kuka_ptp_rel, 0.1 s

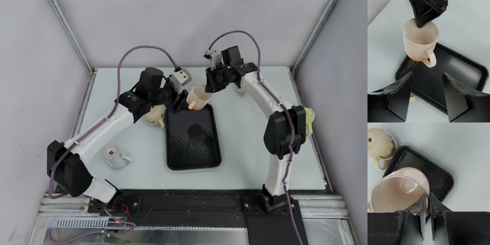R joints 21 113 103 -39 -22 -5, 447 -72 196, 44 57 -70, 61 -76 -23, 6. L joints -34 85 75 -22 17 14, 338 32 266, 52 -70 -49, -82 -57 -6, 48. Camera -178 4 947, 52 3 -86, 2 -100 -2

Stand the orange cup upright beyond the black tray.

R: PTP_REL {A1 -0.06, A2 0.11, A3 -0.32, A4 -0.15, A5 -0.26, A6 -0.10}
R: GRIP(0.0)
L: PTP_REL {A1 -0.48, A2 -0.26, A3 -1.59, A4 1.54, A5 -1.19, A6 0.90}
L: GRIP(48.3)
